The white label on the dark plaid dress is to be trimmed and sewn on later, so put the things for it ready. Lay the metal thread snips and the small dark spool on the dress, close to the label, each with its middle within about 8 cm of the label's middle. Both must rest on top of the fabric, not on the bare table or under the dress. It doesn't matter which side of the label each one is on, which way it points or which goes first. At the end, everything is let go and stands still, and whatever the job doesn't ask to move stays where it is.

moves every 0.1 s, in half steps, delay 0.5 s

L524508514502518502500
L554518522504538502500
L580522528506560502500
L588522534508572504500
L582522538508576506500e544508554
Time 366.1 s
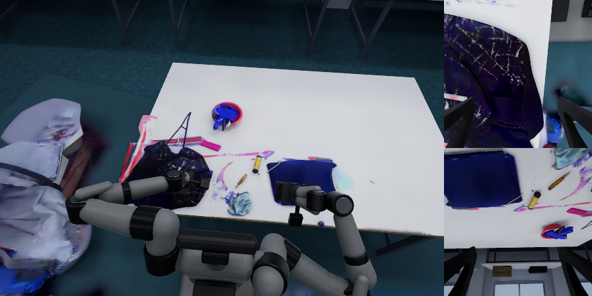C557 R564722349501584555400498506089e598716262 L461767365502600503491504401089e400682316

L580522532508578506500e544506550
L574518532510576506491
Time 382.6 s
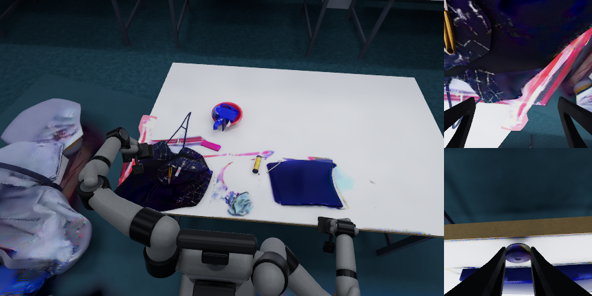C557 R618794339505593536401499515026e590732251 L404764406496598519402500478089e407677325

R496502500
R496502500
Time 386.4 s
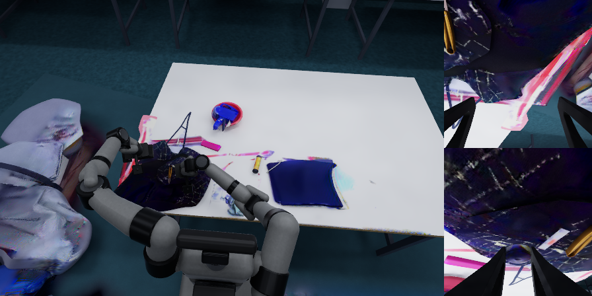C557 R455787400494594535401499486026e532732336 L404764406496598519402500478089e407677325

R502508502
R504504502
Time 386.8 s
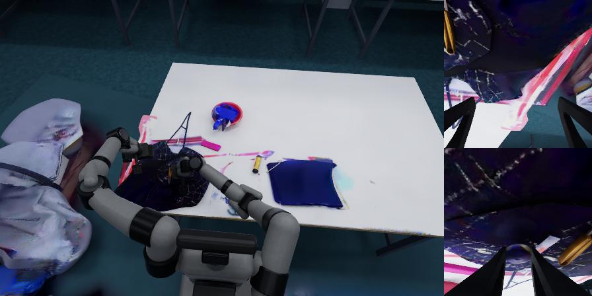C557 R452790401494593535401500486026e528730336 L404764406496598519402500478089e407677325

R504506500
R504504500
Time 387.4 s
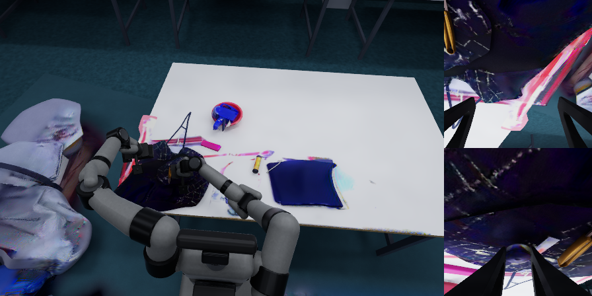C557 R452790401495593535401500486026e527730336 L404764406496598519402500478089e407677325

hold
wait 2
R500498500500500500524
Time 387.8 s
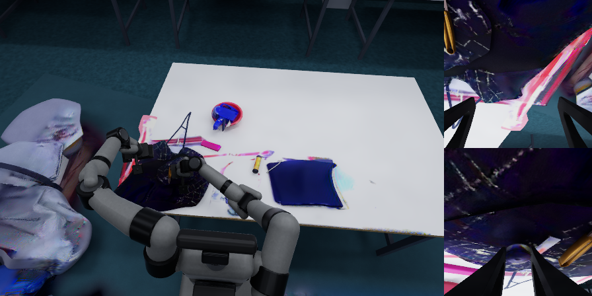C557 R452791401495593535401500486026e527730336 L404764406496598519402500478089e407677325

R500500500500500500524
R500500500500500500517
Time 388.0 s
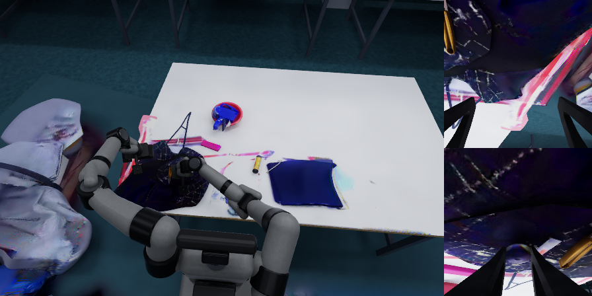C557 R452791401495593535401500486026e527730336 L404764406496598519402500478089e407677325

hold
hold
hold
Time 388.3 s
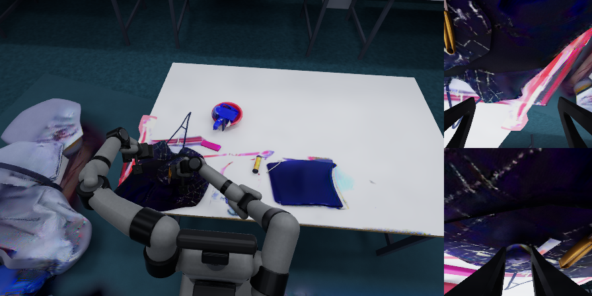C557 R452791401495593535401500486032e527730336 L404764406496598519402500478089e407677325

hold
R500478500
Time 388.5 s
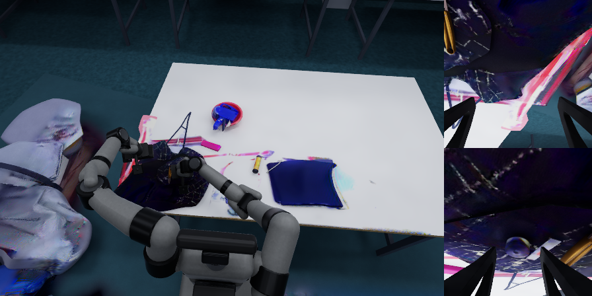C557 R452791401495593535401500486048e527730336 L404764406496598519402500478089e407677325

R500458500
R504428494502500502526
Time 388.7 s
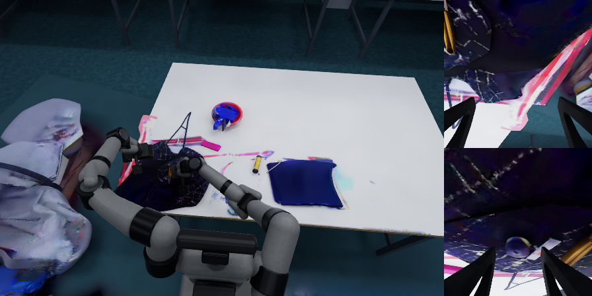C557 R452791401495593535401500486048e527730336 L404764406496598519402500478089e407677325

R516414492502500500526
R526420488502500498531
R528432482502500498518
R526452480500500498510
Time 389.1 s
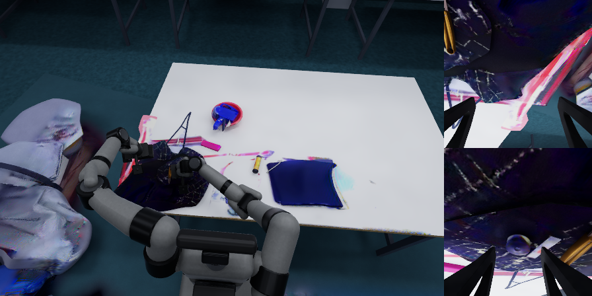C557 R451788400495593535401500486048e528731336 L404764406496598519402500478089e407677325

R522466486e540470516
R516482496e532468516
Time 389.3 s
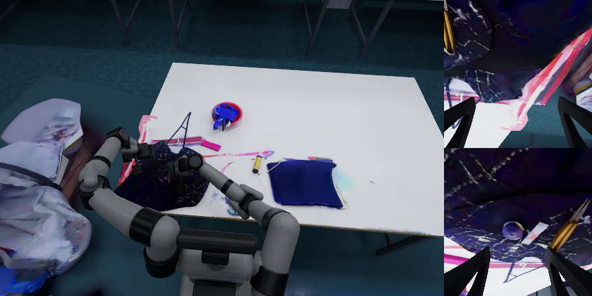C557 R452779398494593535401499486072e530731336 L404764406496598519402500478089e407677325

R512488506
R504494506
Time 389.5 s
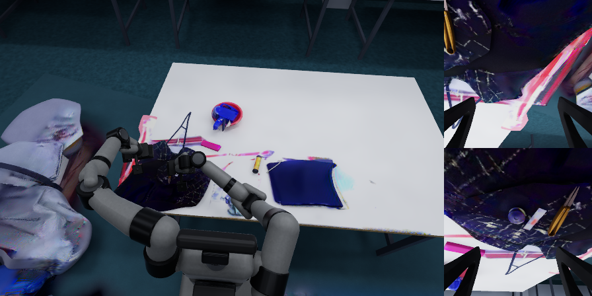C557 R453772396494593536401499486089e533731336 L404764406496598519402500478089e407677325

R504500504
R502498504
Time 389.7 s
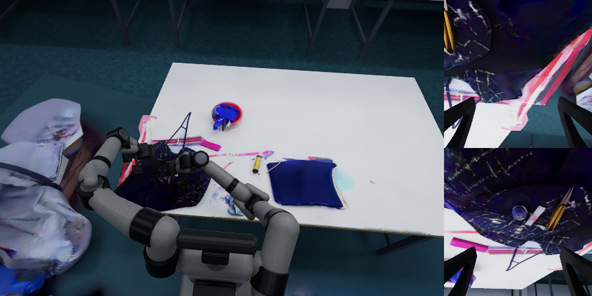C557 R455769393494594534401499487089e536730337 L404764406496598519402500478089e407677325

R502498504
hold
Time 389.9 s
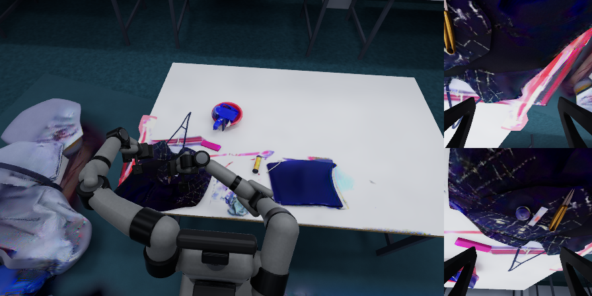C557 R456768393495594535401499486089e538728338 L404764406496598519402500478089e407677325

hold
hold
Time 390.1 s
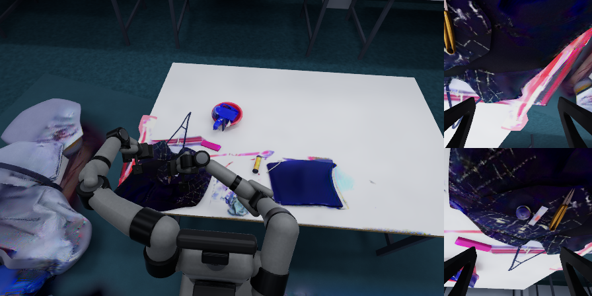C557 R456768393495594535401500486089e538728338 L404764406496598519402500478089e407677325

hold
hold
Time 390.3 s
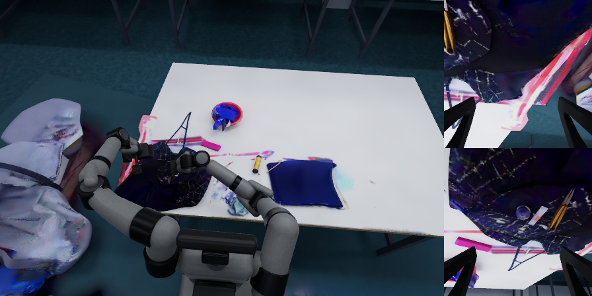C557 R456768393495594535401499486089e538728338 L404764406496598519402500478089e407677325

hold
hold
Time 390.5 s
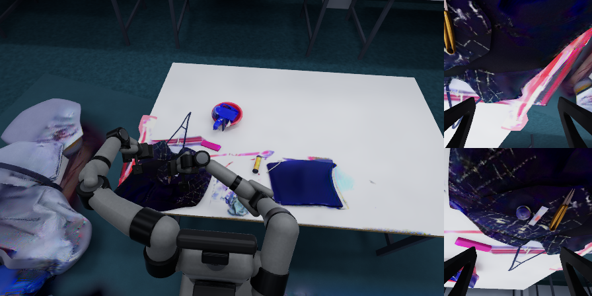C557 R456768393495594535401499486089e538728338 L404764406496598519402500478089e407677325

hold
hold
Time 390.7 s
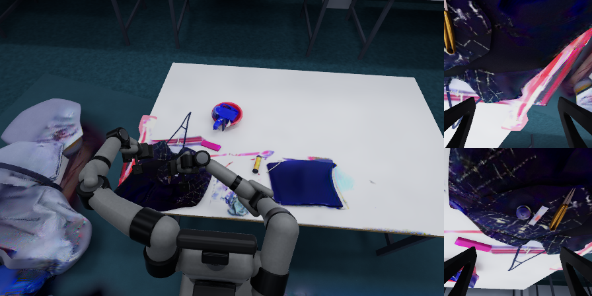C557 R456768393495594535401499486089e538728338 L404764406496598519402500478089e407677325

hold
hold
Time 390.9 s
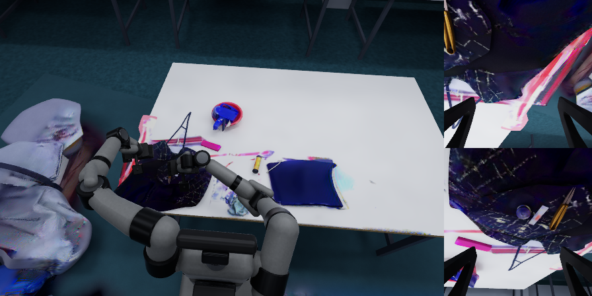C557 R456768393495594535401499486089e538728338 L404764406496598519402500478089e407677325

hold
hold
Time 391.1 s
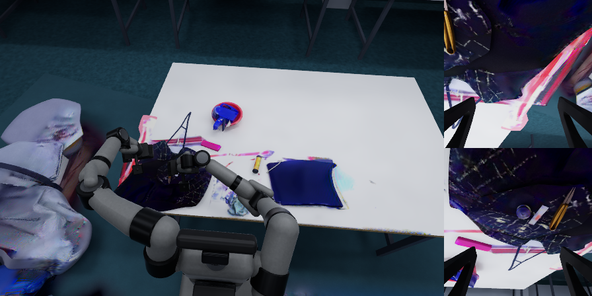C557 R456768393495594535401499486089e538728338 L404764406496598519402500478089e407677325

done
